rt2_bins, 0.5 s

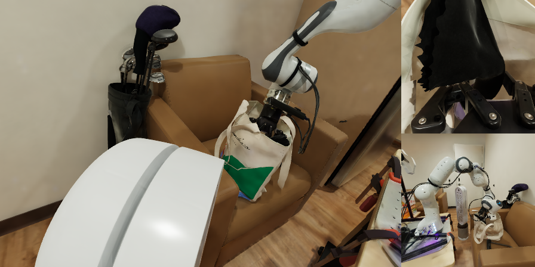R 515 69 6, -15 59 -79, 71 62 32, 56. Camera 271 668 486, 54 -60 -59, -69 -71 9

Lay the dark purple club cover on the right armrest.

0 128 128 128 128 127 127 93
